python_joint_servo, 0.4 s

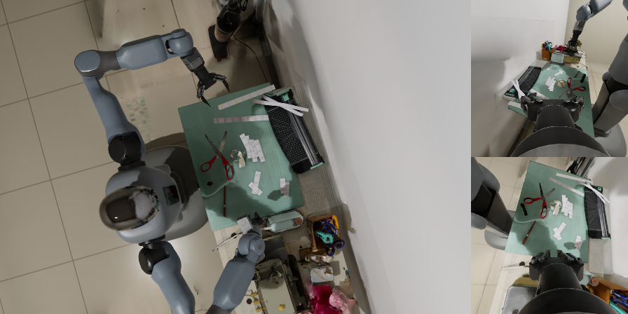R joints -95 -36 57 121 49 -22 -42, 384 -182 144, 13 27 -95, 98 13 17, 21. L joints 122 -11 -90 -100 -51 10 72, 382 326 194, 28 -77 -58, -94 -35 0, 100. Camera 394 23 1987, -1 3 -100, 96 -28 -2
right.servo_j([-1.657, -0.625, 0.997, 2.108, 0.862, -0.391, -0.736])
right.gripper.move(0.021)
left.servo_j([2.131, -0.198, -1.578, -1.740, -0.894, 0.172, 1.252])
left.gripper.move(0.100)

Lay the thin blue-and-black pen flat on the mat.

right.servo_j([-1.683, -0.933, 1.092, 1.896, 0.789, -0.344, -0.891])
right.gripper.move(0.022)
left.gripper.move(0.101)
